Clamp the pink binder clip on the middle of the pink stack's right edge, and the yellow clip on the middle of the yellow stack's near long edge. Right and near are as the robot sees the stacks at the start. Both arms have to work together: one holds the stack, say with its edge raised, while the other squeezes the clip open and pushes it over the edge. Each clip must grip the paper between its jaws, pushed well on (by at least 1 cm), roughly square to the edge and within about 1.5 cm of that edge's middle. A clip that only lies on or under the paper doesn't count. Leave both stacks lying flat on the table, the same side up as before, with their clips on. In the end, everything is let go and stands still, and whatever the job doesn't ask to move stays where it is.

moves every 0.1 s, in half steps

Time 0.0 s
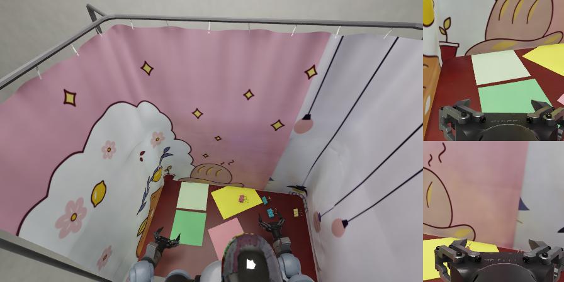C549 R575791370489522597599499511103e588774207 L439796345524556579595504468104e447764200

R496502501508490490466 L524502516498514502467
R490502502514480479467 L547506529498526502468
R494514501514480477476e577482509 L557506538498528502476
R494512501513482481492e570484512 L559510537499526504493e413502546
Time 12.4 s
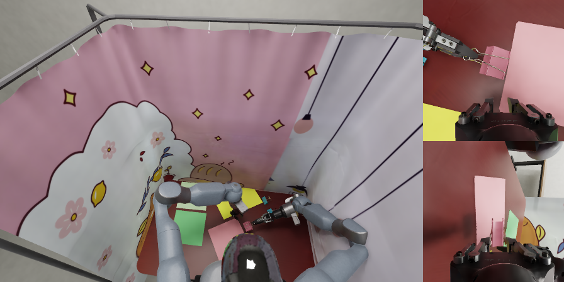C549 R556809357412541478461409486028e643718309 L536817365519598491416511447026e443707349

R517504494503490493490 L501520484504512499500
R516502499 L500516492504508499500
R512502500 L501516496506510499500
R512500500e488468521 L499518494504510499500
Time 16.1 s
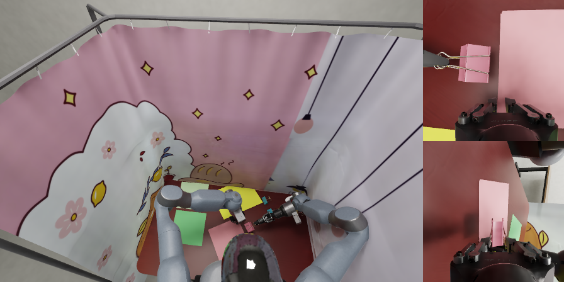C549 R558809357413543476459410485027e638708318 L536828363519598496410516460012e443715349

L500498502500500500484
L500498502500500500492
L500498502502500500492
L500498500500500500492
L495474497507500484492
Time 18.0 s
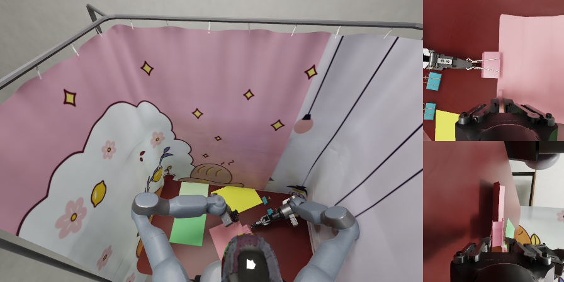C549 R554814355410534472469406486027e633716322 L534815362544590506417543464009e419713338

R469516490e481504518
R474516485
R476510484
R479500486505500485515
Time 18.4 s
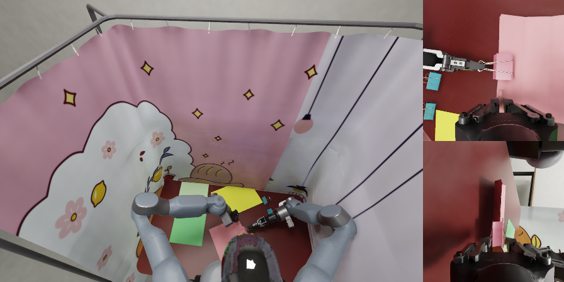C549 R549817353411536472467407486029e631715324 L533815362544590506417543464009e419713338

R484490489511500471515
R482474491514498471524
R483478485512498471515e506414491
R495478487507498484520e496436501
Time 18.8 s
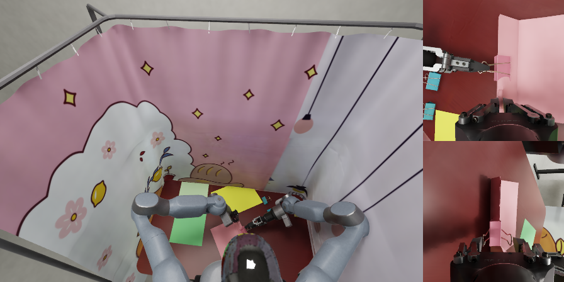C549 R546814353420556477449417478055e634702321 L533815362544590506417543464009e420713339

R511478492501496496514
R522484500498500498509 L502524502495500515492
R526482505 L504548501488500531492
R528478507e494468501 L506552507487500535492
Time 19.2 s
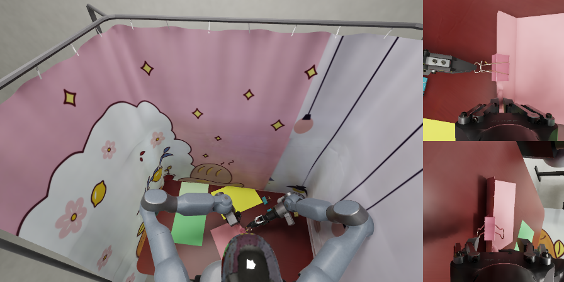C549 R550810353421556477448417478066e634697320 L535821361531595500412529463009e429714343

R526476507e489464504 L501548516487498535492
R522476506 L499536515494498520514
R517476505 L499524515499498506512e515522503
R515476501 L491518504500498502509e497520496
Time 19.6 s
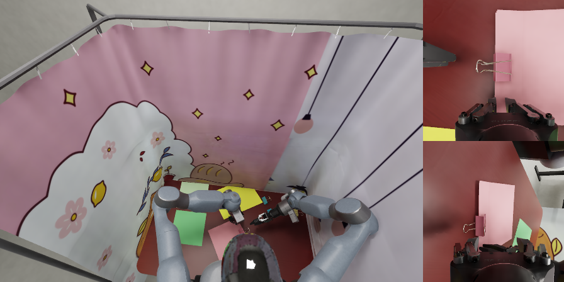C549 R554805355421557477448418478066e633691320 L535827362519598496409516461017e440716348

R510476498e487466505 L498510500
R505478497e480464510 L498504500
R505482497 L498504500
R504490497 L498474500498500500521
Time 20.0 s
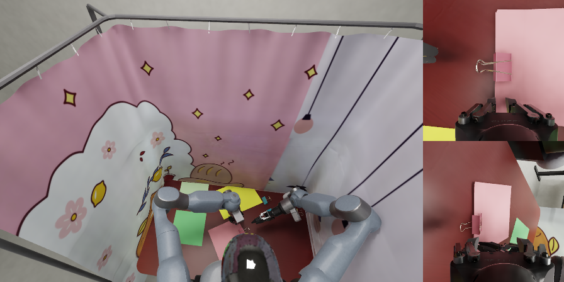C549 R555801355421557477447418478066e631686320 L535828363520598496409517461018e440717347

R501498496 L498448498498500500521
R501502496e478484515 L501446504502500500515
R501500496e473482520 L498456502
R502502498 L496464499
